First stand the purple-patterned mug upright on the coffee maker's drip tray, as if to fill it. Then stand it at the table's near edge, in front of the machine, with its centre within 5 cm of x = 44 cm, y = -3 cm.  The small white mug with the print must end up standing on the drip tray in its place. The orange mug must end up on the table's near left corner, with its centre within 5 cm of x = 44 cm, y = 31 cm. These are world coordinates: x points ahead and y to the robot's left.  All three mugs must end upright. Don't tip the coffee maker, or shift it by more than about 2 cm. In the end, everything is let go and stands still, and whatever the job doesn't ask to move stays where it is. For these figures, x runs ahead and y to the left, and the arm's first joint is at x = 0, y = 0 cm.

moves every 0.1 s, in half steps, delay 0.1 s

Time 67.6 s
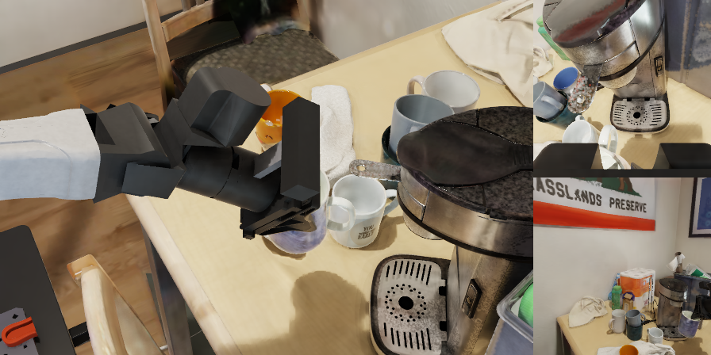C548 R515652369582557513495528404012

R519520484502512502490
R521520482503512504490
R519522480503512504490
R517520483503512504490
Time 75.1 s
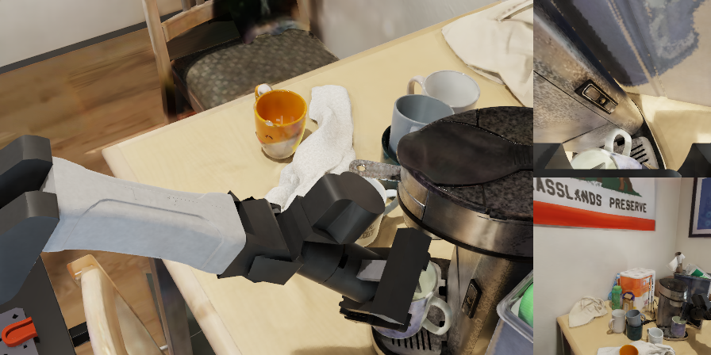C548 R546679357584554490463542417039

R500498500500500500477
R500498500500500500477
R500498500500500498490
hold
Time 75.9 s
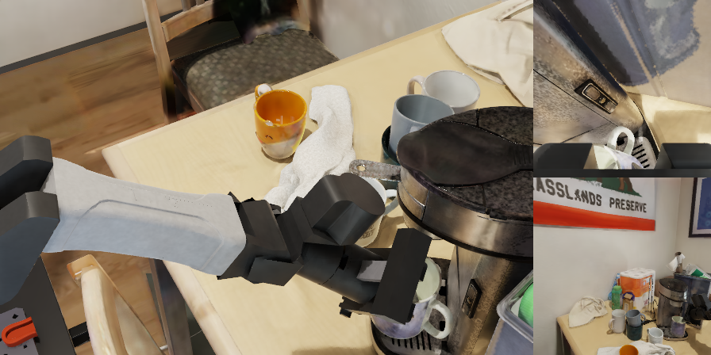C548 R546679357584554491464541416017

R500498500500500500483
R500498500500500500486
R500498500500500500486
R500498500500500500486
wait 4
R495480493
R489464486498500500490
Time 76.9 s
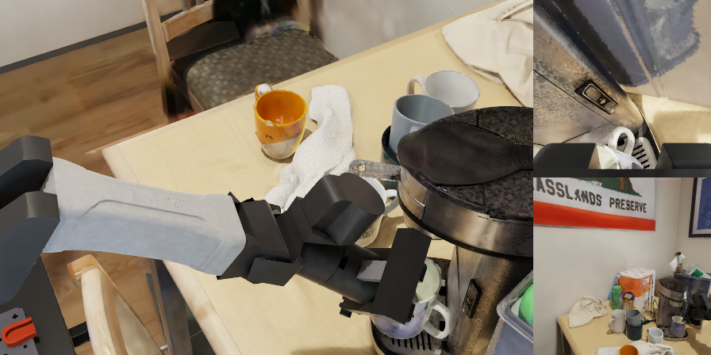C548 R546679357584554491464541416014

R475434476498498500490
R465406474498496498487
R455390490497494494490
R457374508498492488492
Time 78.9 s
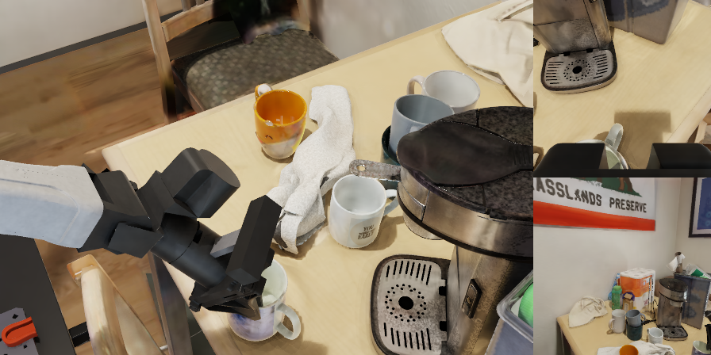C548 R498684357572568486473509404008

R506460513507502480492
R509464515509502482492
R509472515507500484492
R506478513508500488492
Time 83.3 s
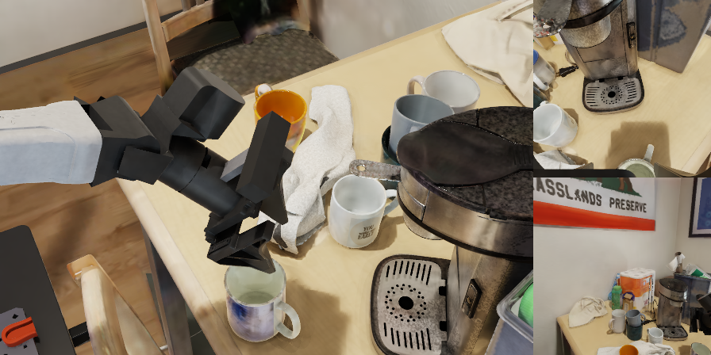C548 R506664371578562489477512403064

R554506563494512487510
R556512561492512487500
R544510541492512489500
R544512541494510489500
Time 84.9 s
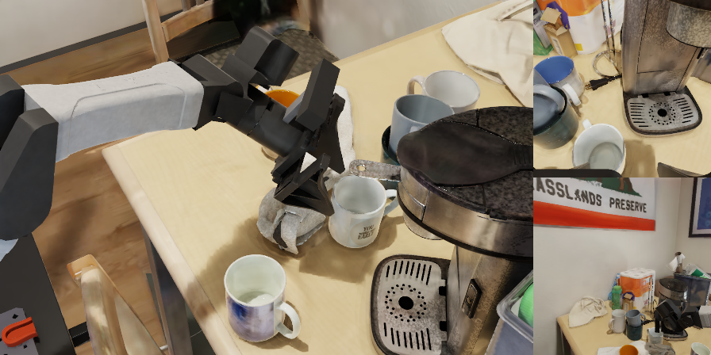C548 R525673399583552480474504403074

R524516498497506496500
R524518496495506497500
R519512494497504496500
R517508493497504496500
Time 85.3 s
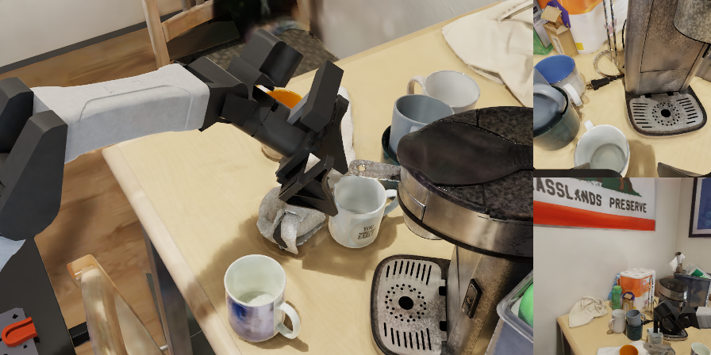C548 R527675400583552480474504403074

R515504493497504496500
R513506494497504496500
R513506494497504496500
R513506494497506496500
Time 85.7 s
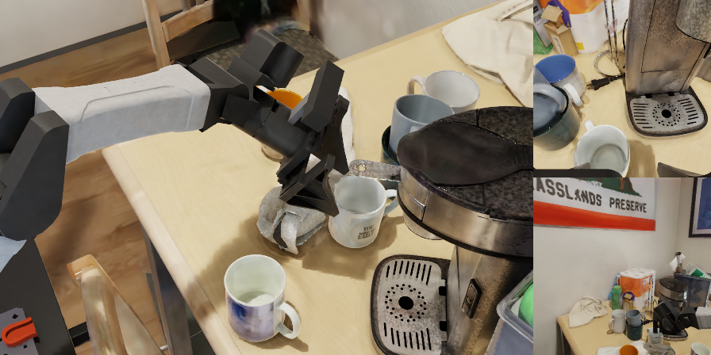C548 R527675400584551480474504403074

R511506492
R509504494
R505500495
R505496495
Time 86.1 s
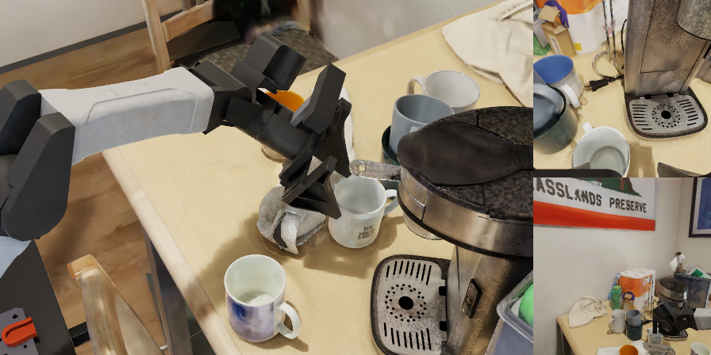C548 R528676400584550478473502404074

R504496497
R502498498
hold
hold
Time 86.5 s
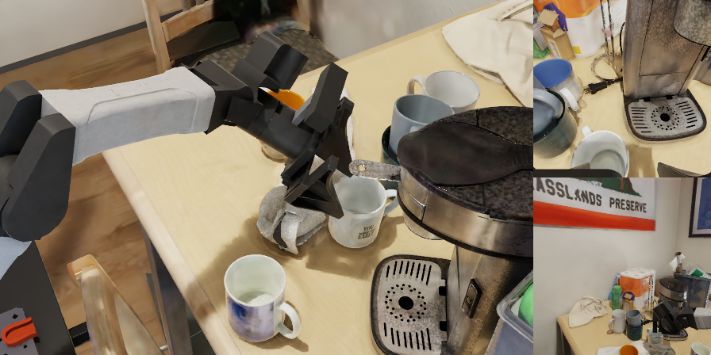C548 R529675399584549477472503404074

hold
R508516499502498502483
R518528497505496503483
R527542493507498507484
R526552489508496513494
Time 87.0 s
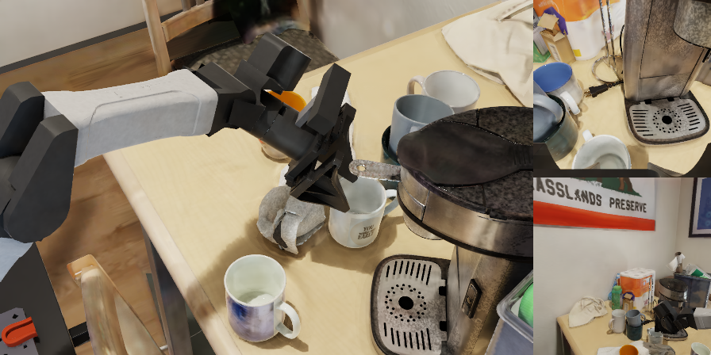C548 R531676399584549477471505404051

R524546496510496512495
R519532505512494508505
R514520512511494506500
R509516517511494504500
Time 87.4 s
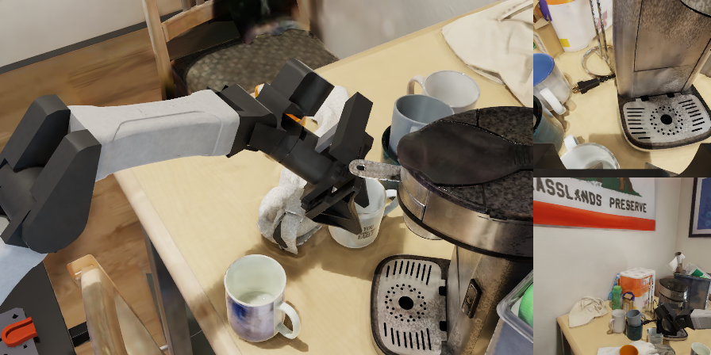C548 R535683395581554477470505405046

R509516515509494503500
R508516511509496503500
R508518511507496503500
R508520509507496503500
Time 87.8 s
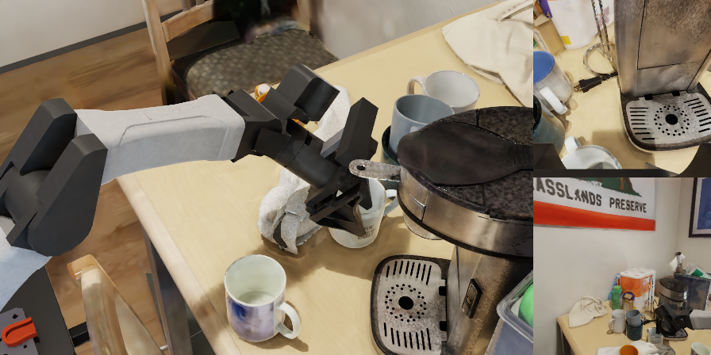C548 R536686395581555479471507405046

R508516509506496501500
R504510511506496501469
R502508510504496501469
R500508510502496502483
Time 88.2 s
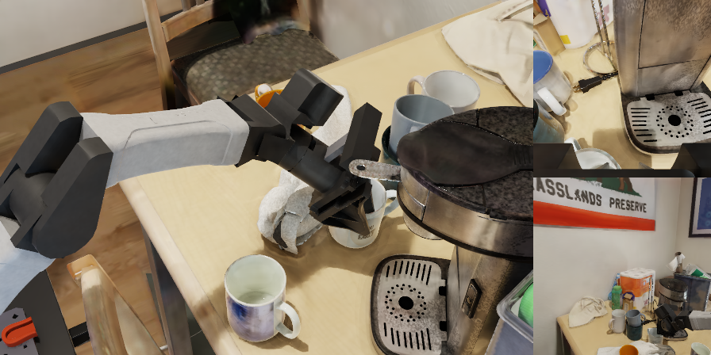C548 R537687396581555480471508405022

R499508506
R499508506
R499508506
R497506505
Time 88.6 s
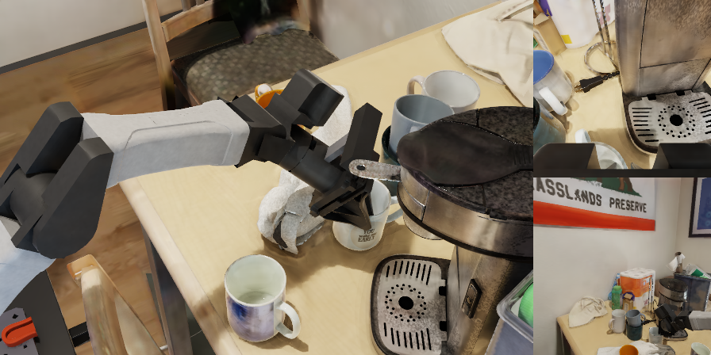C548 R537687396581555481472509404015

R497506505
R496506503500498502485
R498504502500500502485
R496506501500500502489
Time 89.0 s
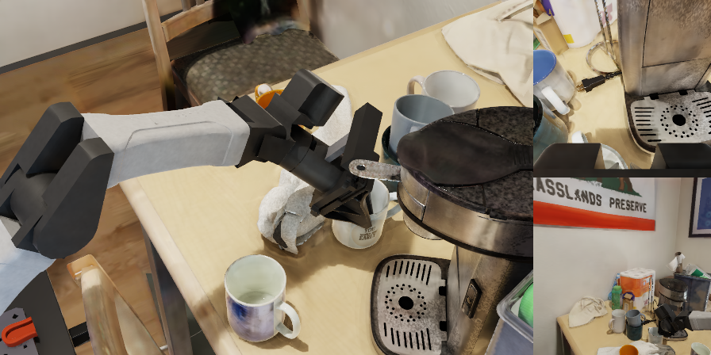C548 R537687397581555482472509404011

R498504500500500502489
R496504501498500502489
R498504500
R498504500
R498504500
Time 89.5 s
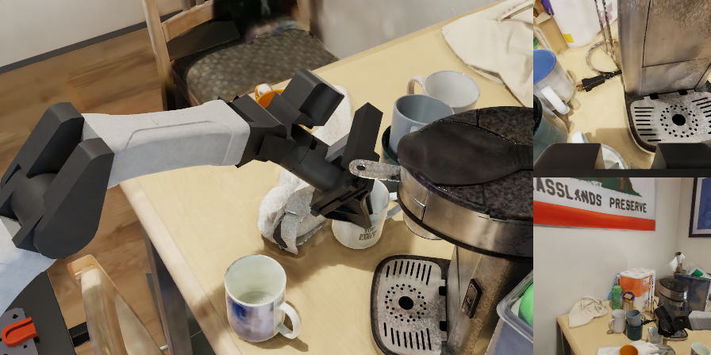C548 R537687397581556482472509404011

R498504500
R498504500
R498504498
hold
R498504498
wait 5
R498486498
R497468496
R495430495
R497392496
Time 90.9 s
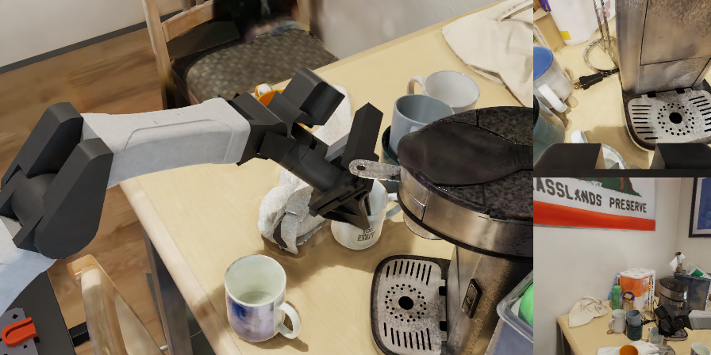C548 R535687395578559480472505404010

R506362501506498491490
R518330507513498481490
R526342511514500475491
R526350508514500475491
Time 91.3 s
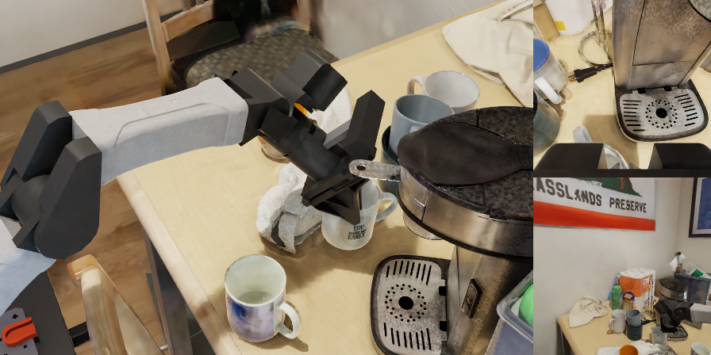C548 R533680394575563479473501404009

R518358501511502480491
R516376501511502480491
R523396504512502477491
R518424501509502482491
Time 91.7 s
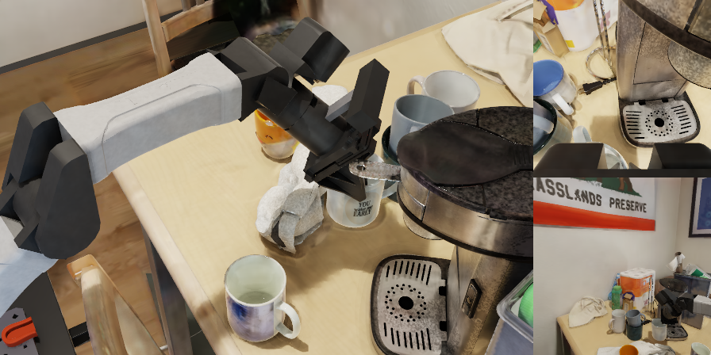C548 R533670395576562480473503404009

R516428499507502482491
R518428499507502482491
R518428499507502482491
R516432499507502482491
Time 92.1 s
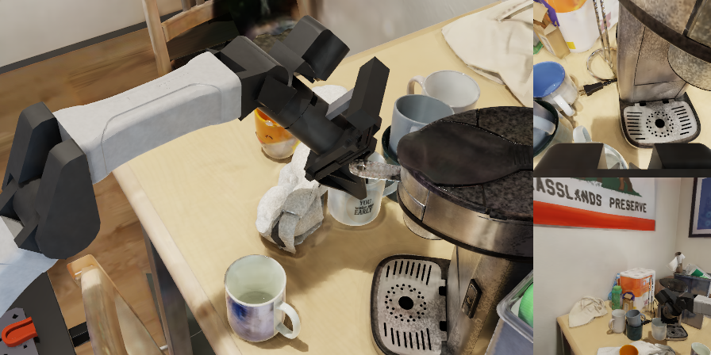C548 R534668395577561481473504404009

R511444496506502487491
R504458491503502491491
R503460491503502493491
R501460494503502493491
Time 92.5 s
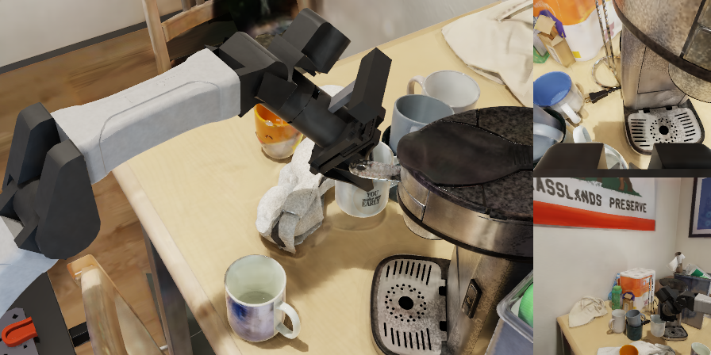C548 R536666395579559481473506404009

R499462496503500493491
R498468498503500495491
R498482500
hold
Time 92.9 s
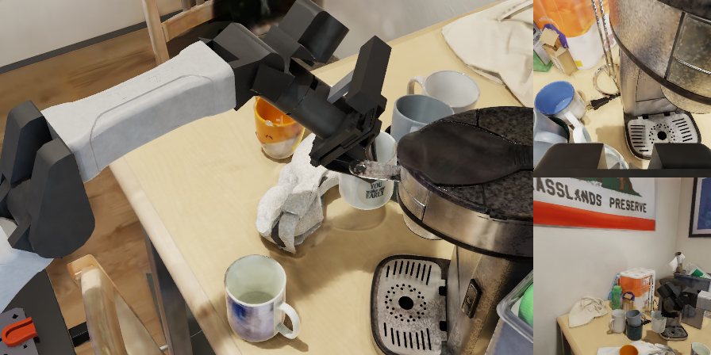C548 R536659395581556482473509404009

R498516502
R498520502
R498520502
R498520502
R498518502
R498518502
R500516502
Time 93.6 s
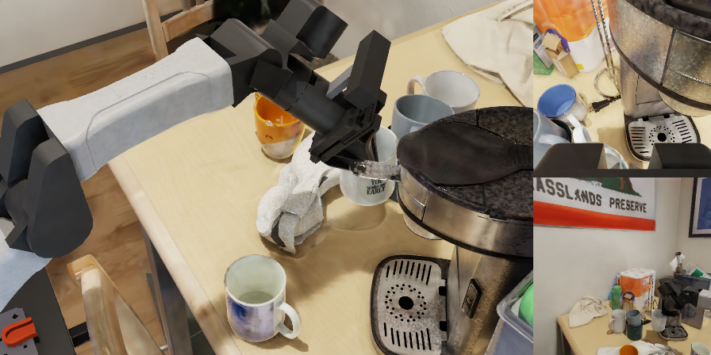C548 R536659395581556482473509404009

R500516502
R500516502
R484506503
R468498502500496502491
R448482491502494502491
R434446486508492497491
R434412473515488491491
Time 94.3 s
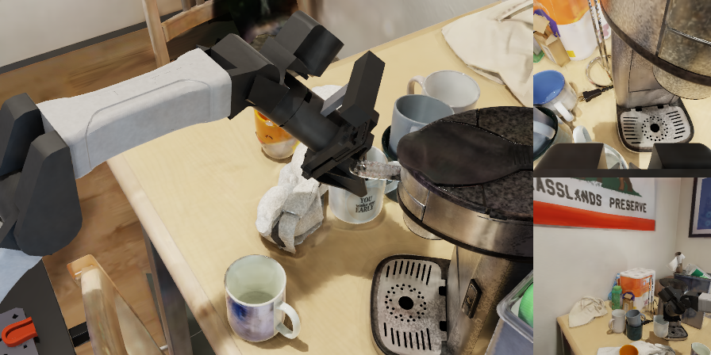C548 R532666392578559480473504404009

R440398460518486487491
R449416452515486491491
R456446439511484496491
R464472425510484498491
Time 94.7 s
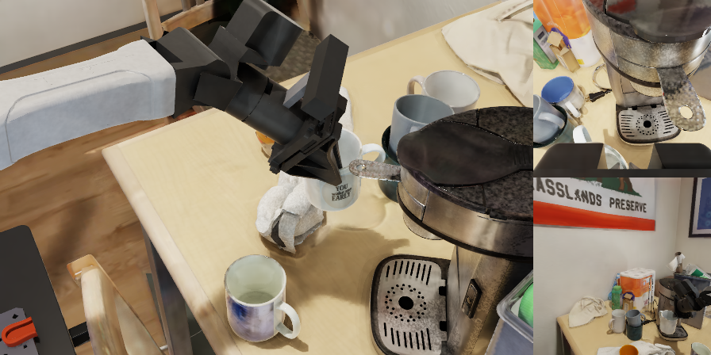C548 R523653387583555489478514403009

R467486429506484501491
R477494429508480501491
R488494433512478498491
R490494455510480500491
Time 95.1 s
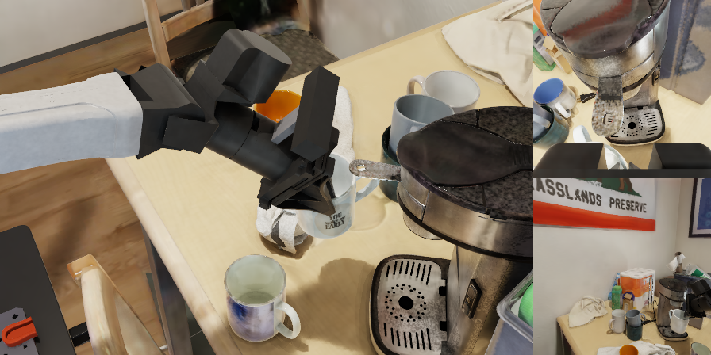C548 R521653372583555497484519403009

R503508459508482501491
R516520465510480498491
R513526469508478499491
R521534462506480501491
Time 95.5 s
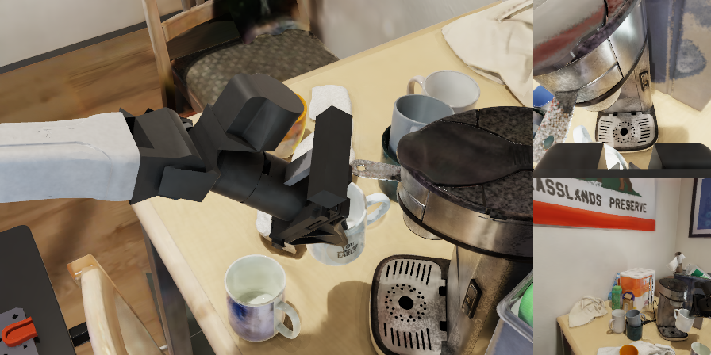C548 R524655364584555502487522403009

R532536464506482499491
R541544468508480501491
R546568475505482505491
R555580476503484508491
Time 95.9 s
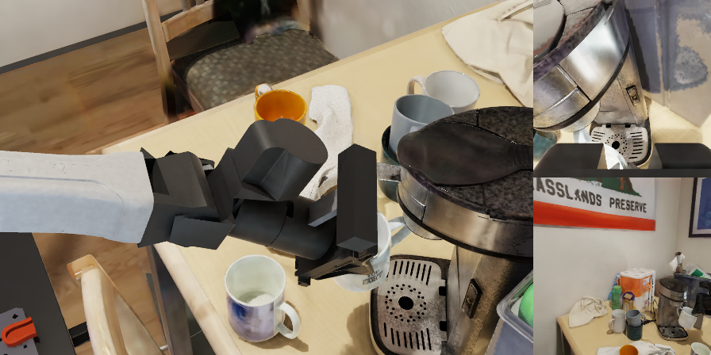C548 R531657356586551508493526404009

R548570487503484508491
R551548499505484503491
R556526506508486497491
R553520513507488493491
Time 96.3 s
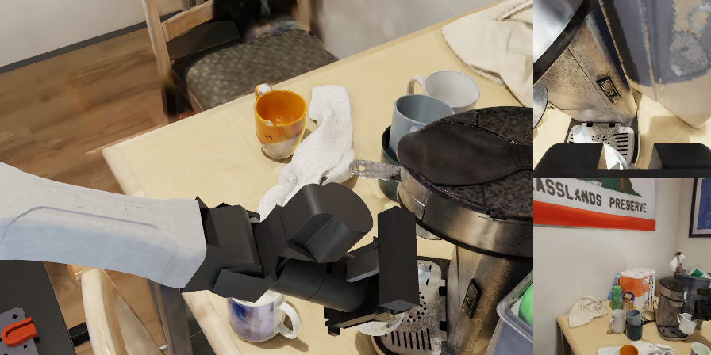C548 R538671350582557510494525403009

R543528513507488495491
R527530513504490499491
R519532515504492499491
R517524517504492497491
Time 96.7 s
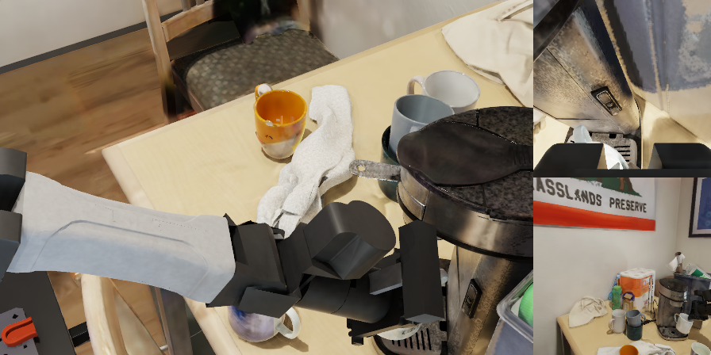C548 R544675351583555513497527404009

R516520519504492497491
R512522520504492499491
R509522519504494499491
R509520519504494499491
